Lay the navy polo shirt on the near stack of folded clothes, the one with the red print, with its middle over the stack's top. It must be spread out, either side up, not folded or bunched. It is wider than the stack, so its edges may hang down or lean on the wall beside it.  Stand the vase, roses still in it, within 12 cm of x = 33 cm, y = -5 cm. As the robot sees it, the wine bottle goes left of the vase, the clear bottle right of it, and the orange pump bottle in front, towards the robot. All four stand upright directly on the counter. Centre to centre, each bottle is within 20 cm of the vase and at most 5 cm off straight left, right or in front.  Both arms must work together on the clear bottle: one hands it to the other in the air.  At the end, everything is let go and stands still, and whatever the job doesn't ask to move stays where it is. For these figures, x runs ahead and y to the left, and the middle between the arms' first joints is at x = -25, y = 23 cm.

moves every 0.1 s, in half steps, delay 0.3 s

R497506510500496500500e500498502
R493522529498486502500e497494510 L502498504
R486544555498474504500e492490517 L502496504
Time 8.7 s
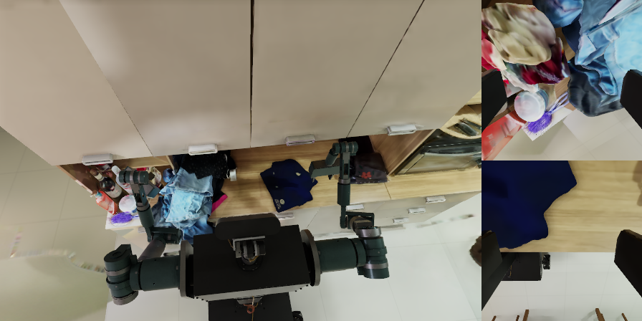C560 R596809401501600500599499513080e611792339 L388782381498594533579522442080e399790324

R480562574498466504500e487486525 L502498502
R476578578496460504500e487482529
R474586578496458502500e487478531
R479588564496460500500e487478529
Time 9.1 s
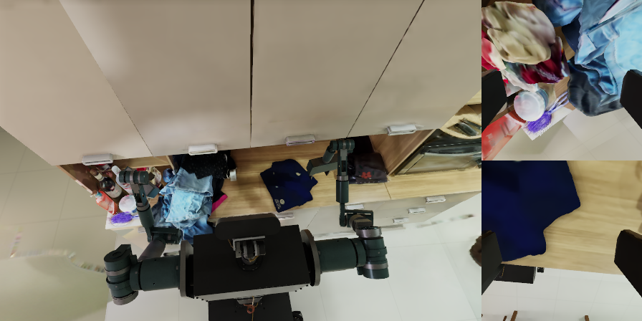C560 R593818413499600501595500531080e610791342 L388782380498594533579522442080e399790324

R485578551498464498500e489482525
R490564535496470498500e492484519
R494540518496482498500e495490514
R500514502e498498504
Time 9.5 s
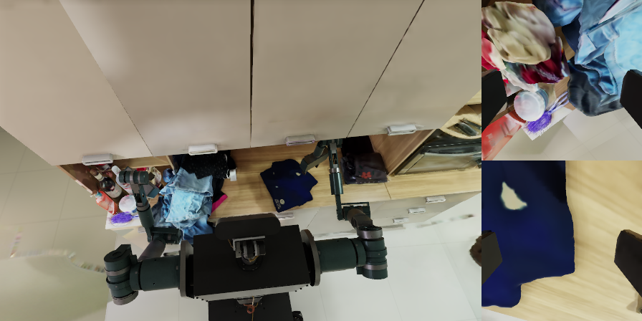C560 R589834428498600501583501556080e607787347 L388782380498594533579522442080e399790324

R503504494
R503502494
R500502496
R500502496
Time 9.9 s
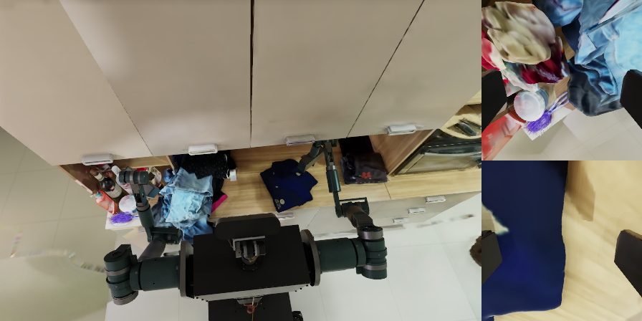C560 R588841432500600501576500565080e606785350 L388782380498594533579522442080e399790324

R503502494
R502502496
hold
R500502500500500502471 L500500502500500500482
R500504500500500502471 L500500500500500500482
R500504498500500500490 L500500500500500500494
R500504498
R498506500
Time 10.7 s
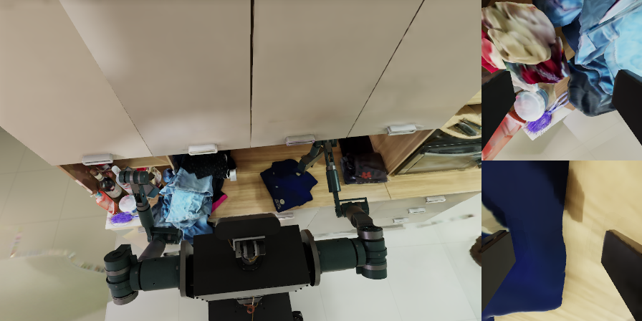C560 R587841432499600500576500565054e606785350 L388782380498594533579522442063e399790324

R500504500
R500504498 Le486500497
R500504500 Le484500496
R500504500
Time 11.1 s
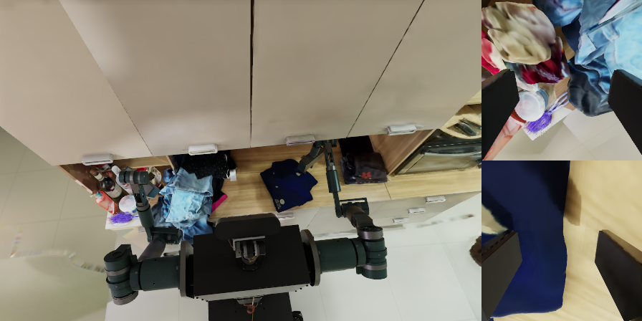C560 R588842431499600500576501565052e606785350 L388782380498594533579522442062e399790324

R498506500
R498506500
hold
R500502498
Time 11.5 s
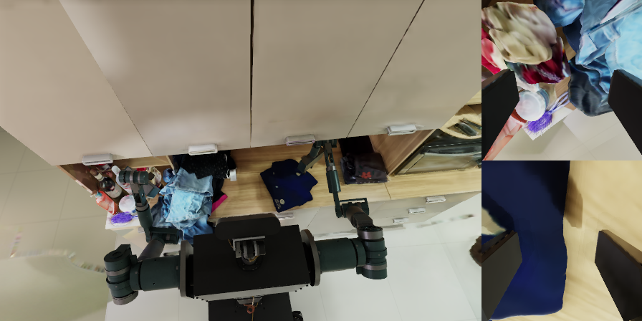C560 R588842432499600500576500565052e606786350 L387782381498594533579522443062e398790324

R502504498
R500506500
R500506500
R500506500
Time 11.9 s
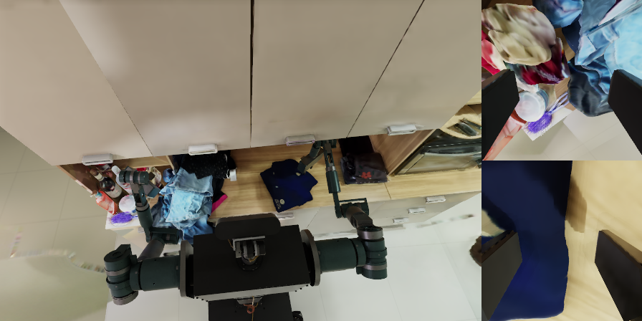C560 R587843431499600500576501565052e606786349 L388782381498594533579522442062e398790324

hold
R500502500 Le488500497
R500504500 Le486500499
R500506500
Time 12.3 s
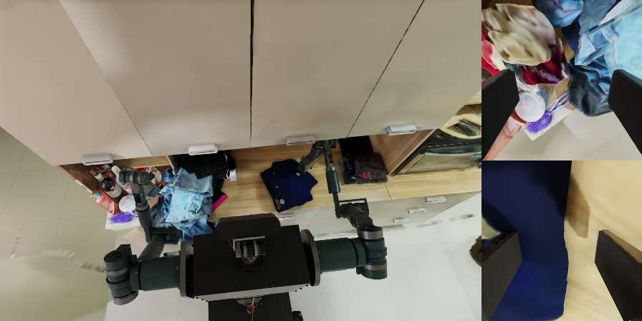C560 R587844431499600500576501565052e606786349 L388782381498594533579522442062e397790323

R500504500
R500504498
R500504498
R500504500
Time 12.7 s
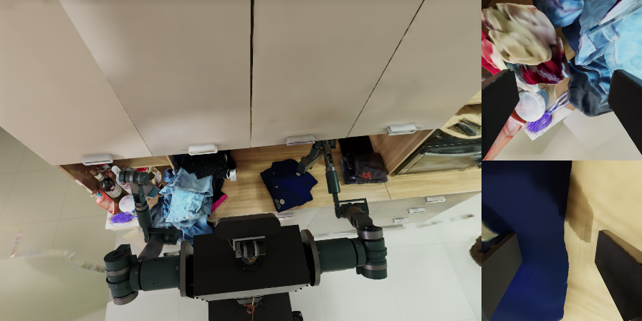C560 R587845431499600500576501565052e606786349 L388782381498594533579522442062e396790323

R500504500
R500504500
R500500500
R500500500
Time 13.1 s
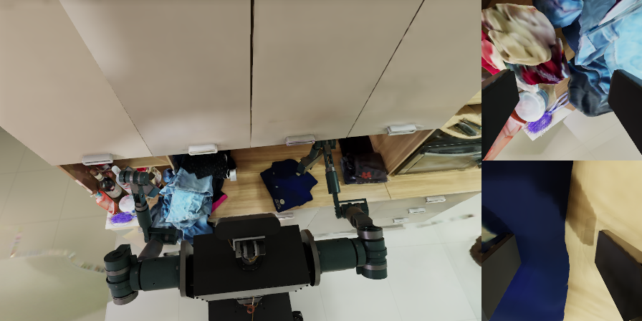C560 R587846431499600500576501565052e606786349 L388782381498594533579522442062e396790323

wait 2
R500500500500500500460
R500500500500500500460
R502498502500500500470
R500502500500500500483
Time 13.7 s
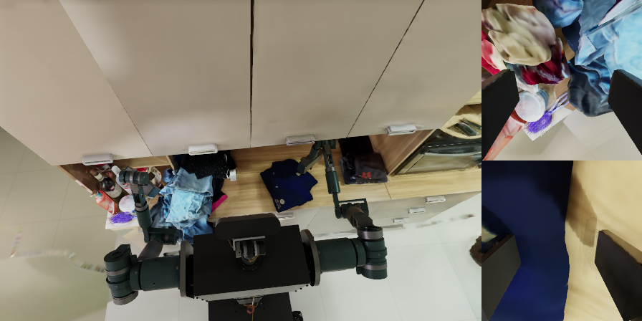C560 R587846432499600500576501565031e606786349 L388782381498594533579522442062e396790323

R500502500500500500492
R500500498500500500492
R500500498500500500492
hold
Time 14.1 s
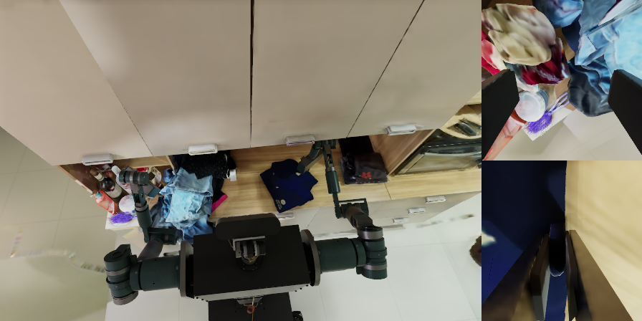C560 R587846432499600501576500565009e606786349 L388782381498594533579522442062e396790323

hold
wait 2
R514490501503504494492
R528478503505508490492
R548462503510514483492
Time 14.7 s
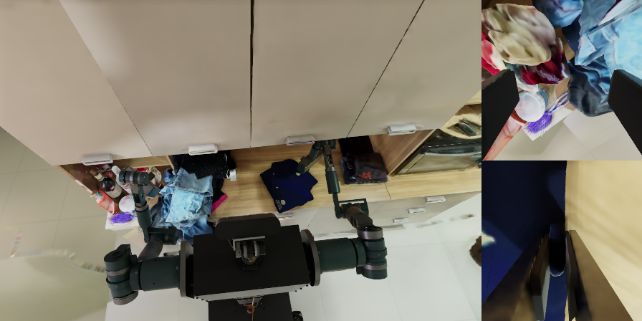C560 R587846432499600501576500565009e606786349 L388782381498594533579522442062e396790323

R562452504514520477492
R566450505514520477492
R564450504512520479492
R564450504514520477492
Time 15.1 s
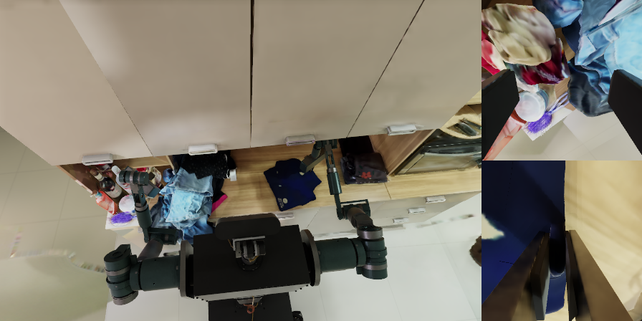C560 R596839432511599507582487556009e609787348 L388782381498594533579522442062e396790323

R568448505514520477492
R568448503512520477492
R568446505515520475492
R564448504514520477492
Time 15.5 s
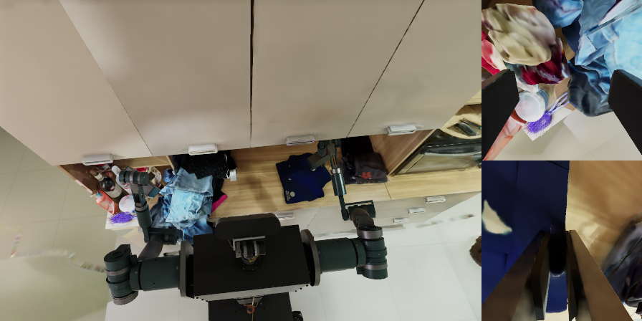C560 R611828433530595513585468541009e614786347 L388782381498594533579522442062e396790323

R566446505514520477492
R564448504514520477492
R566446505514522477492
R552458503510516483492
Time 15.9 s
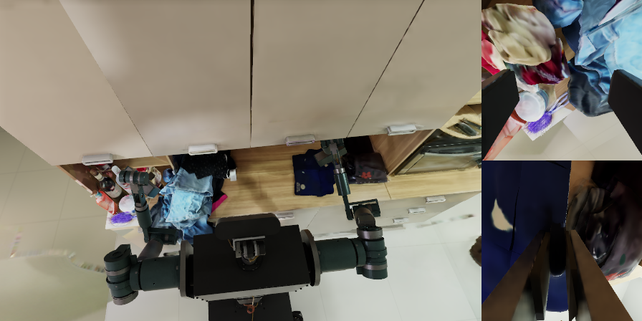C560 R625817433548586516583449524009e618785347 L388782381498594533579522442062e396790323

R536470502507510489492
R518484502505506494492
R502496500
hold
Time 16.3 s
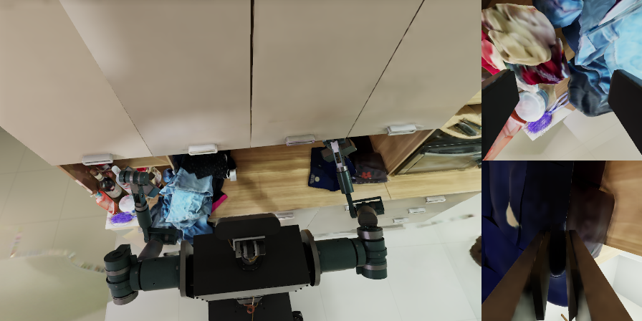C560 R636808433561578515577437510009e621783348 L388782381498594533579522442062e396790323

hold
hold
hold
R532508505e512498497
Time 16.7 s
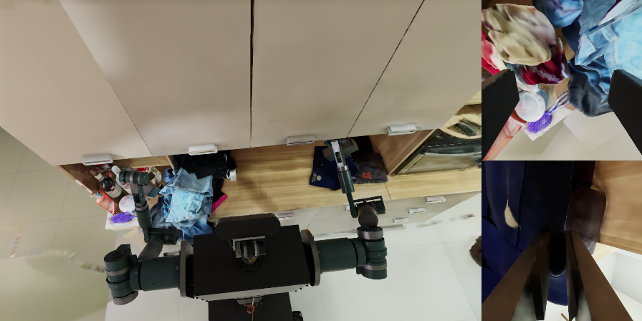C560 R637808434562577515577437509009e622782348 L388782381498594533579522442062e396790323

R607526515496500500492e542496486
R687538517e571488477
R731534505e586484469
R718518492502504498492e579480470
R646504489e553484477
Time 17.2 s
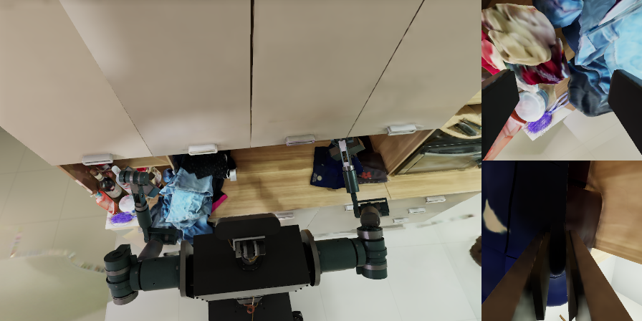C560 R657812437561578515577437510009e629781346 L388782381498594533579522442062e396790323

R559498492e521492492
R512498497
hold
hold
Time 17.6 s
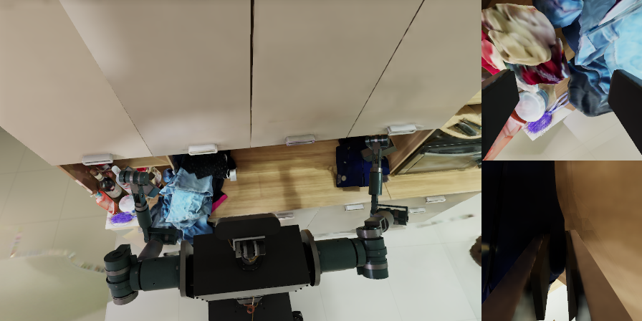C560 R690814436563577515576436508009e641778342 L388782381498594533579522442062e396790323

hold
hold
R500500500500500500540
R500500500500500500540
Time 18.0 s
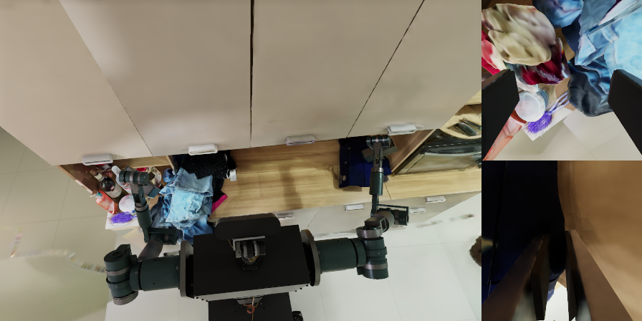C560 R690815436562577515577436508009e641778342 L388782381498594533579522442062e396790323

R500500500500498500531
R500500500500500500508
hold
hold
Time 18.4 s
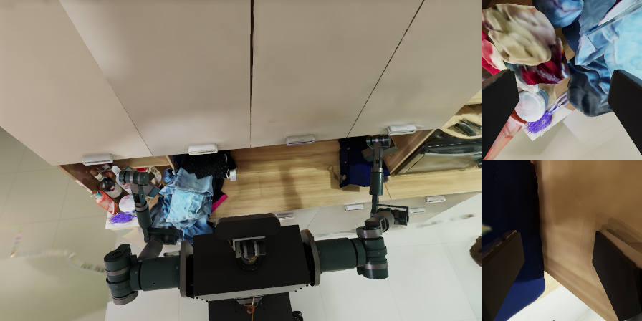C560 R689814436562577515577436508054e641778342 L388782381498594533579522442062e396790323

hold
hold
R488492495
R477482492
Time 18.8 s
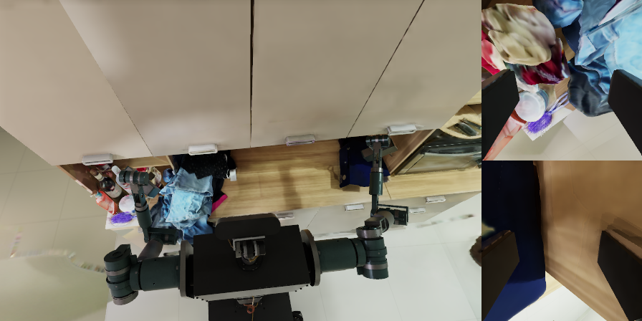C560 R689815436562577515577436508056e641778342 L388782381498594533579522442062e396790323

R463470488
R451462483
R461468488
R473478491
R484488496
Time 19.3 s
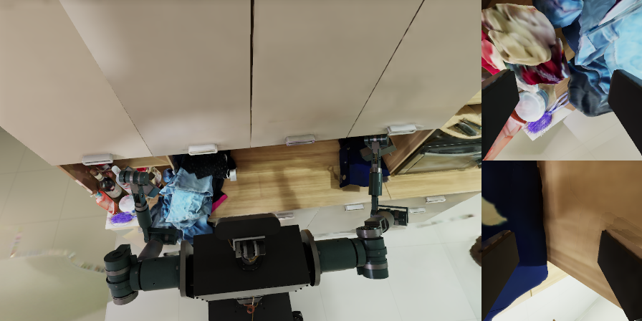C560 R683808433563577515576436508056e641779341 L388782381498594533579522442062e396790323

R496496500
hold
hold
R492504501502496502500e501504494
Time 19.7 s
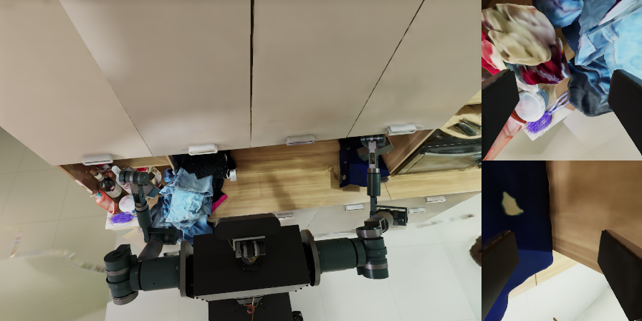C560 R679805432563576515576436508056e640779341 L388782381498594533579522442062e396790323

R475514506503488510500e500512484
R457522510506478517500e497522472
R441520510510468521500e496532457
R427516507514462524500e497538447
R421502502520460522500e498538438
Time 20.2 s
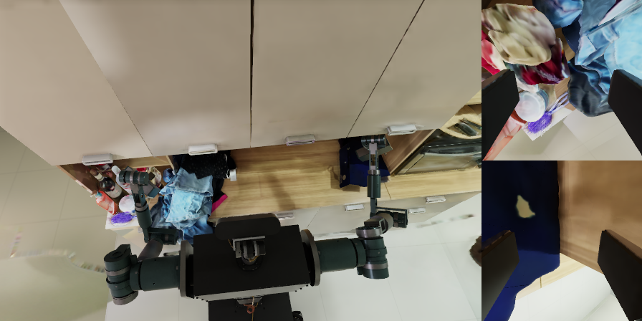C560 R674807433555580523580441513056e640782337 L388782381498594533579522442062e396790323

R422488494522460520500e499536434
R427476485520462516500e499532434
R436468481521466510500e498526438
R448468479519470506500e500520442
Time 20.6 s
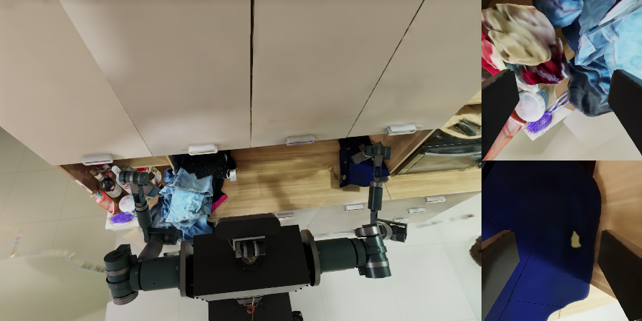C560 R657807435530582548582452532056e640789326 L388782381498594533579522442062e396790323

R460472478514478503500e500514456
R477482486508488501500e501508474
R492496495e499502490
hold
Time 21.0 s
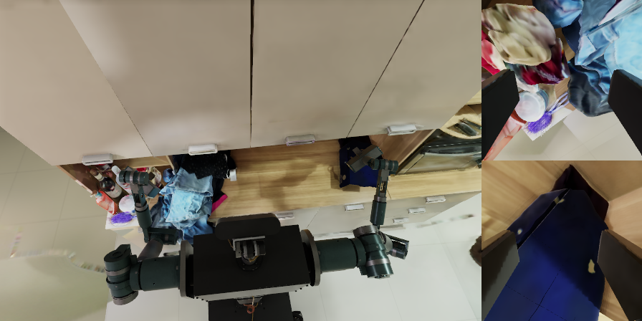C560 R645801431514576563576451542056e640793315 L388782381498594533579522442062e396790323

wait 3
R490502497500498504500e494504497
R463512492499492514500e476514496
R429520485499486526500e453526491
R396520475500480538500e431534487
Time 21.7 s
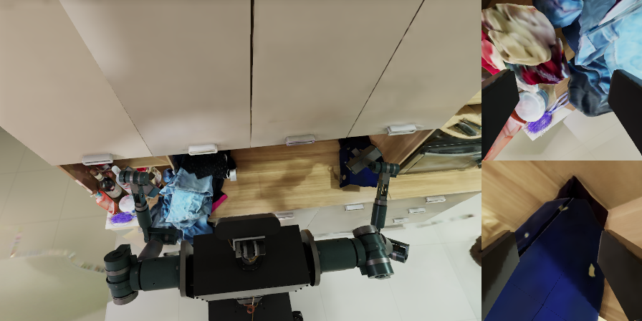C560 R643799430511575565575451544056e639795313 L388782381498594533579522442062e396790323

R372512469501476546500e415536487
R359496464507474553500e397536485
R357474459514472558500e387532482
R364452456520470558500e381524484
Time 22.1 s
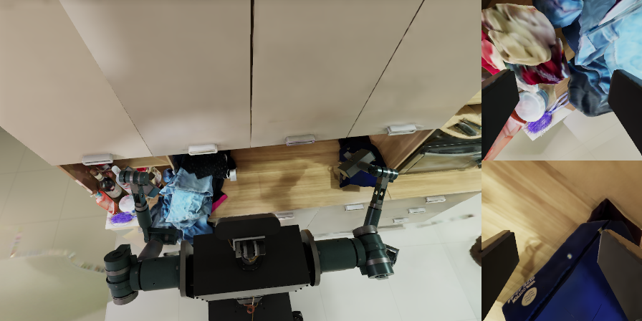C560 R621803425480573565578472556056e625801310 L388782381498594533579522442062e396790323

R378436451524474557500e377514485
R398422451529478555500e379506486
R421418450531484549500e387496486
R444422454530490543500e399490488
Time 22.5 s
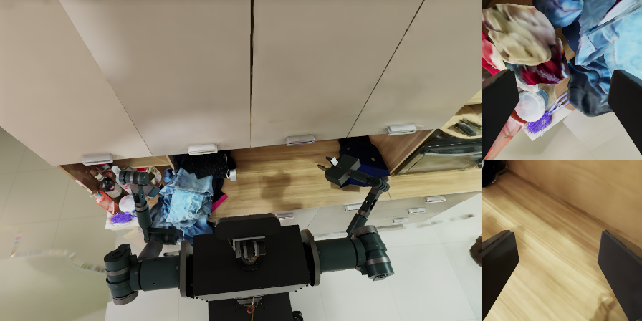C560 R592793416439546564570495571056e601806307 L388782381498594533579522442062e396790323

R466434460527494535500e418488492
R479450470521496526500e438488494
R490474483511498513500e466492497
R497490494504500504500e486496499
